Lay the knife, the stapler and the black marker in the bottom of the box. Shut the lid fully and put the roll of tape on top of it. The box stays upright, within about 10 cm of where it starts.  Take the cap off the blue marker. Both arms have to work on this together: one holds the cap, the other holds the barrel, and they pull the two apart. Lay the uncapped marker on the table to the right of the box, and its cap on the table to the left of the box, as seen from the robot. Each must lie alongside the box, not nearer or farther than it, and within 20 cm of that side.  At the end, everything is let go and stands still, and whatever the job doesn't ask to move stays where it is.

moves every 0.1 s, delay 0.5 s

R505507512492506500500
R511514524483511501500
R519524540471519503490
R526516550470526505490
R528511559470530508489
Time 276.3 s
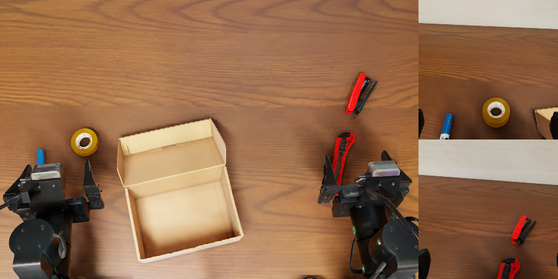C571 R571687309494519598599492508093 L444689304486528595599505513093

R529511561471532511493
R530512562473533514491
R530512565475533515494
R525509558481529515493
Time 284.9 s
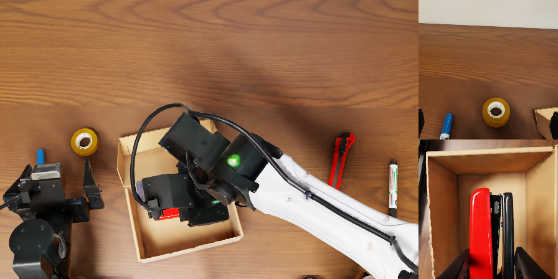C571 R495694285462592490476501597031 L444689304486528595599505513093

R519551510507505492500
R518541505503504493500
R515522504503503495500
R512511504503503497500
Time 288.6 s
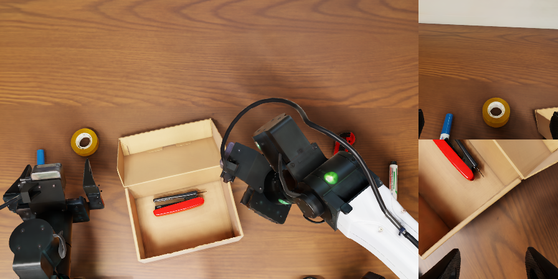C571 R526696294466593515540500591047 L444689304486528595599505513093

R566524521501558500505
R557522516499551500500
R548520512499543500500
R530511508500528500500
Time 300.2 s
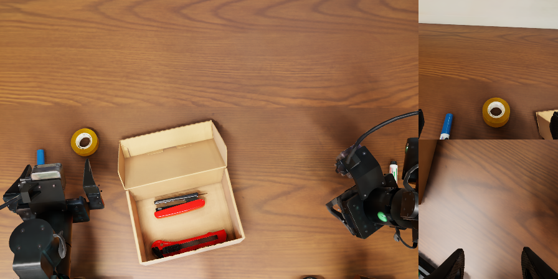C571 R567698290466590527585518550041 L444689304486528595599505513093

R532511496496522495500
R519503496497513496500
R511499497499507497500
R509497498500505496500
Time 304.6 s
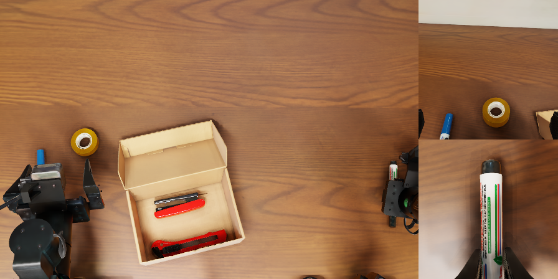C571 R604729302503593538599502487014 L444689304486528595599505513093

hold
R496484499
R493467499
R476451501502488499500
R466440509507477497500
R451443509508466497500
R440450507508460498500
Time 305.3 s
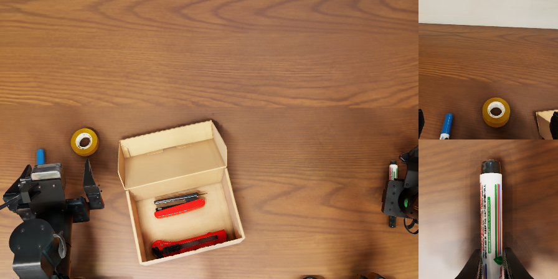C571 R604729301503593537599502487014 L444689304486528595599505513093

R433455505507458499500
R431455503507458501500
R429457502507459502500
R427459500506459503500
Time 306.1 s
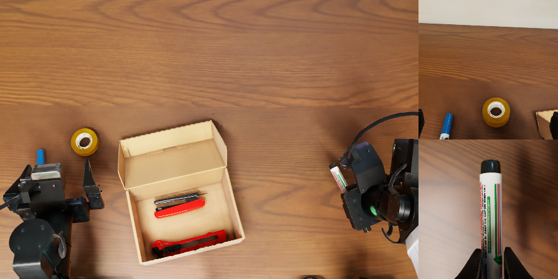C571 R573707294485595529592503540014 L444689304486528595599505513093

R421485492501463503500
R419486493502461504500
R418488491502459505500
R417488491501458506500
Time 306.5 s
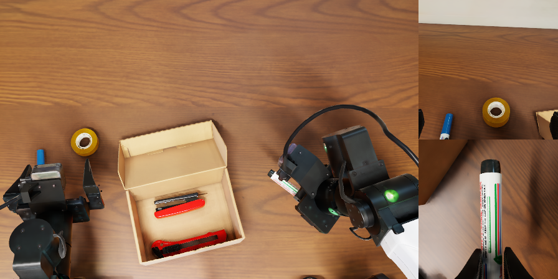C571 R544698291470594519557501582014 L444689304486528595599505513093

R428488492501463506500
R439488492501468506500
R462488494501479506500
R479488496500487505500
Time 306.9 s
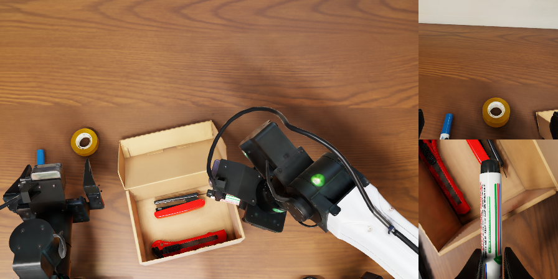C571 R523697288467594506525503597014 L444689304486528595599505513093

R490489498500493504500
R491489498499495504500
R492490498499496504500
R492490498499496504500
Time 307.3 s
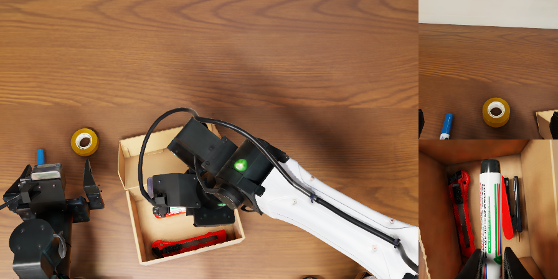C571 R499697285467594492484503599014 L444689304486528595599505513093

R493492498499497503500
R496495498
R498498499
hold
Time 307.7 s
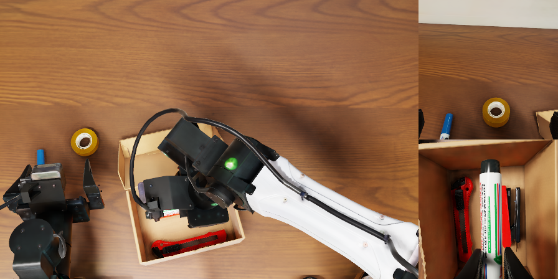C571 R497696285466594491479502598014 L444689304486528595599505513093

hold
hold
hold
R502516498498500499500
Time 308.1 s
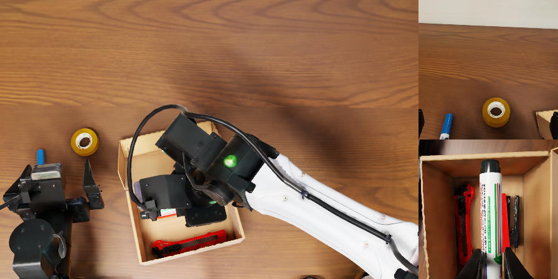C571 R495694284464592489476502597014 L444689304486528595599505513093

R503531495496500499500
R506555491493500498500
R512573486490500495500
R513574487492500495500
R512567489494501496500
R511547492497501497500
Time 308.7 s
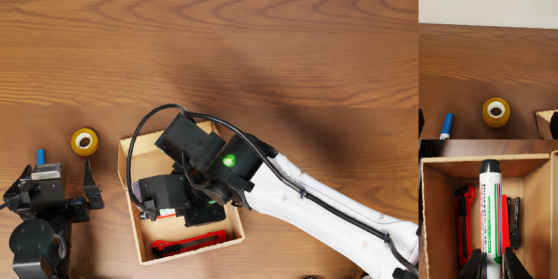C571 R494695285463592488475502597014 L444689304486528595599505513093

R511534493497501497500
R509520495498501498500
R508512496
R508509495
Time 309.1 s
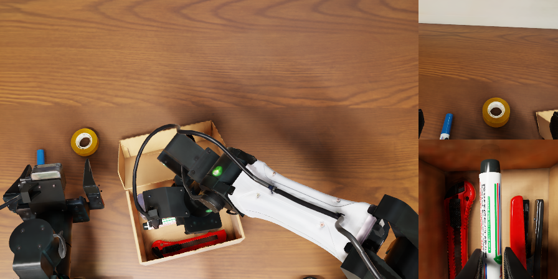C571 R494713283464592483475508596014 L444689304486528595599505513093

R508508496
R508508496
R508508495
R507506497499501498514
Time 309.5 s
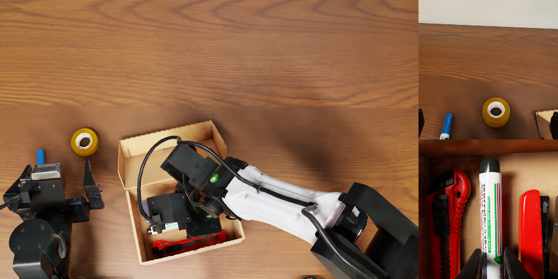C571 R495724282465592482475509596014 L444689304486528595599505513093

R503503499499501499509
hold
hold
hold
hold
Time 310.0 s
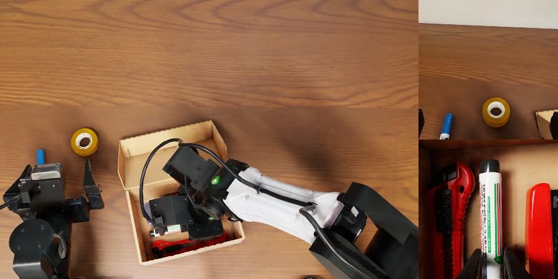C571 R496726281465592481475510596017 L444689304486528595599505513093

hold
hold
hold
hold
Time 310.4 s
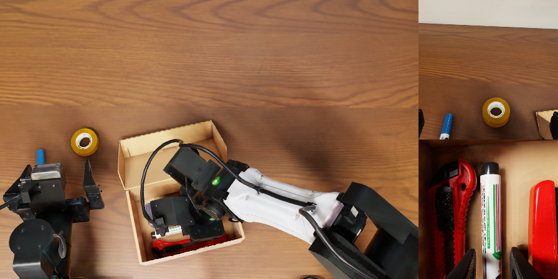C571 R497726280466592481475511596024 L444689304486528595599505513093

hold
R502495501 L512495493495508500495
R503490501 L524490487490517499495
R505475502 L544481478486529500490
R505460505501500502500 L559477472485538501490
R497433510505500507500 L569483468483544504490
R490414513507499511500 L571487466483546505490
R492408520507502520500 L567490465483544509490
R499411525505505527500 L562492465484541511490
R521435535501508533495 L558493466485537514490
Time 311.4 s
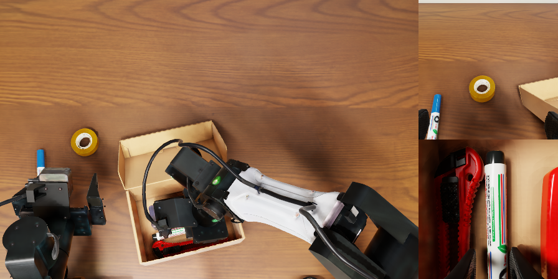C571 R500726279470593477476516596024 L451690297501545589600505496083

R535454543500509538495 L553495468486533516490
R545477545500508541490 L551502471489532518490
R546489540500505542490 L550508472491533519490
R538505532503502543492 L532528483494527515490
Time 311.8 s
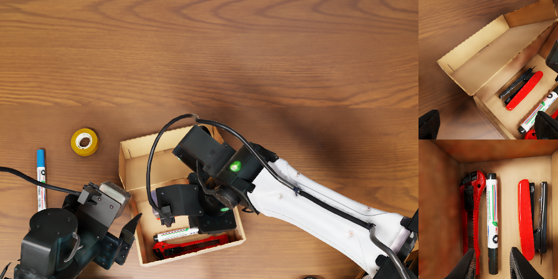C571 R501704282461590481479512597024 L476689284541566563582503443068

R530520528505502545500 L516542494498521510490
R514528511504500537500 L502543496499513505492
R502524499502500530500 L496542494498508504500
R494518494501500525495 L497524496499504502500
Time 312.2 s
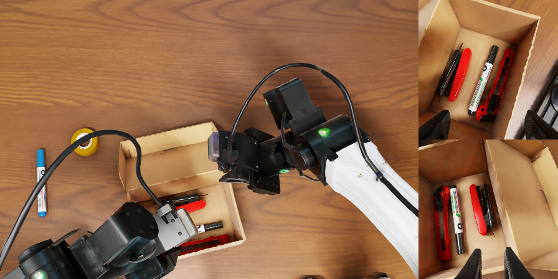C571 R515693300429570492497508600013 L495690271546585527547503412052

R495521493495501523495 L497512497499502501500
R490529491486501515500 L498505498
R485534489479500508500 L498504498
R488523493480500503500 L498504498499501500495
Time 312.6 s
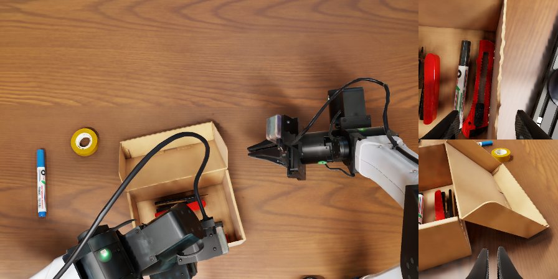C571 R526704313407537504504499600005 L502703268540590516528504404040

R492511495484500501505 L499503498499501500495
R497501499492500500500 L499502498499501500490
R497499500496500500500 L500501499499501500490
R497499500 L500501500499500500490
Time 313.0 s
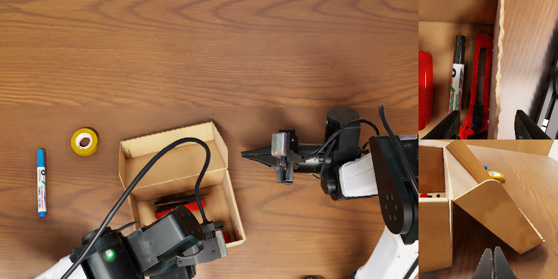C571 R523712314401515508505485599000 L501707268539591515526505404039

R497499500 L500500500500500500490
R498499501 L500501500500500500490
L500501500500500500491
R499499502 L500500500500500500493
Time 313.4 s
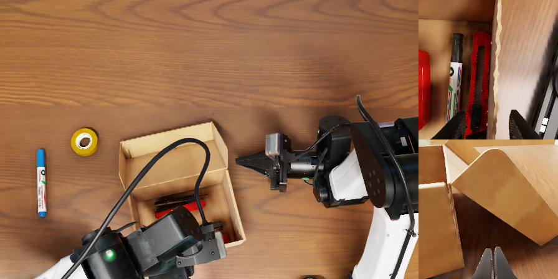C571 R521716312401514506506500600000 L501707268539591514526504403031

L500500500500500500494
R500499502 L499500501501500501495
R500499502 L499500502
R500499502
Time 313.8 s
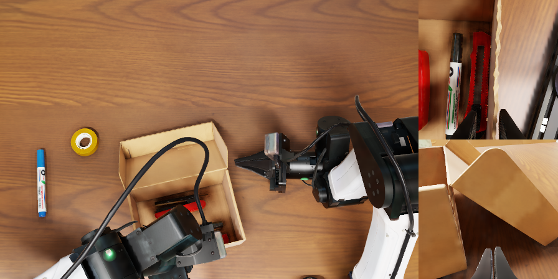C571 R521716312401514505505502600000 L501708267539591514525504403014

R500499502
R500499502 L499500501501500501505
R500499502
R500499502
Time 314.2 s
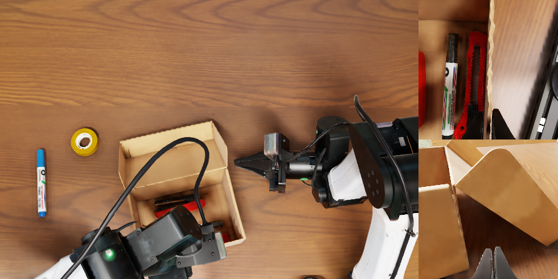C571 R521716312401514505505502600000 L501708267540591513525503403005

R500499502
R500499502
hold
hold
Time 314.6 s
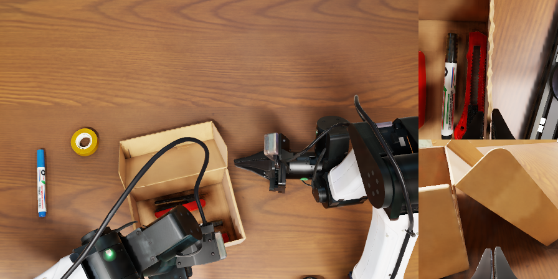C571 R521716312401514505505502600000 L501708267540591513525503403005

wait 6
R489501501
R477503501
R469509501496500499500
R468518502489502498500
R475514516490503498500
R480511529492504498500 L502500498
R486497540494504500500 L503500496497501498500
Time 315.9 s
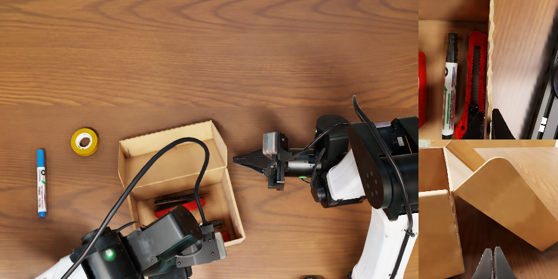C571 R518714313401513505504495600000 L501708267539591513525503403005

R488488543496504502500 L503500494497502498500
R491472537496503504500 L504500494496502497500
R493460531495502505500 L504500493496502497500
R497449517495502505500 L504500493496502498500
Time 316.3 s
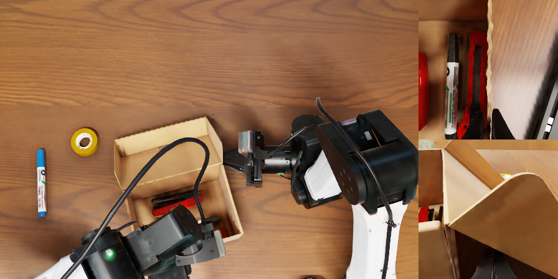C571 R508715314401513502501497600000 L500708269537591516526507404005

R500437508498501505500 L504500493497502498500
R504439495498501504500 L504500494497502498500
R506447486 L503500495497502498500
R509460477497500501500 L501500497499501499528
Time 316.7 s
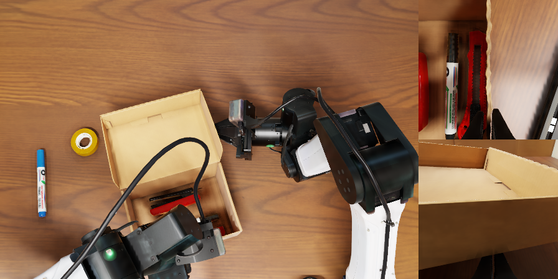C571 R504710328401511504504498600000 L500708269537591517527507404005

R510472471496500500500 L500500499500500500528
R510482469496500499500 L498491503501499500515
R510487468496500499500 L498482504
R510492468497500499500 L500468505503499500500
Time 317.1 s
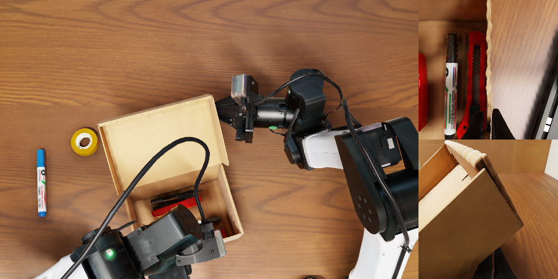C571 R503690330400506505505498600000 L501708268538591515526505404005

R510495467497500499500 L506454509505499497500
R509500466497500498500 L507443495506499496500
R509503465497500497500 L506437480505499496500
R509508464498500495500 L502443479506496496500
